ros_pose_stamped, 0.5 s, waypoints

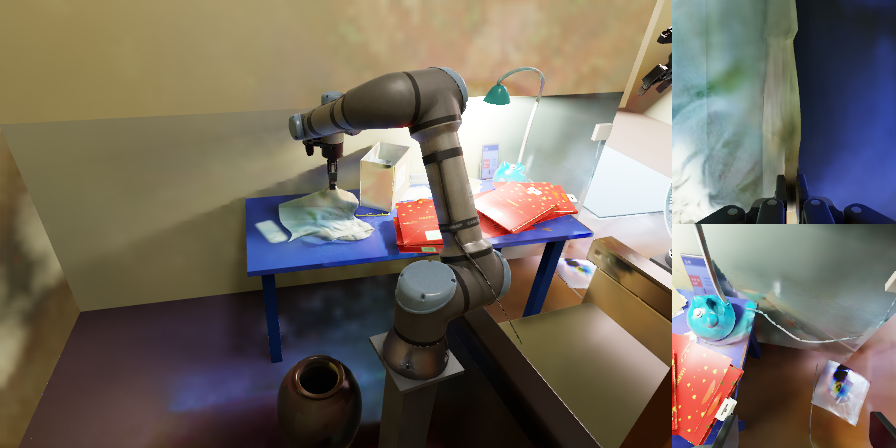R 370 -531 424, 48 2 -88, 3 -100 0, 88. L 701 427 99, 0 0 -100, 95 -30 0, 9. Camera -558 880 771, 80 -30 -53, -35 -94 0
right_pose: {position: {x: 0.3701, y: -0.5312, z: 0.4244}, orientation: {x: -0.969, y: -0.012, z: -0.247, w: 0.005}}
right_gripper: {position: 0.0876}
left_pose: {position: {x: 0.7006, y: 0.4270, z: 0.0992}, orientation: {x: -0.806, y: -0.592, z: 0.001, w: 0.002}}
left_gripper: {position: 0.0092}

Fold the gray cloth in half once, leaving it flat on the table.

left_pose: {position: {x: 0.5642, y: 0.4691, z: 0.1271}, orientation: {x: -0.805, y: -0.593, z: -0.001, w: 0.001}}
left_gripper: {position: 0.0001}
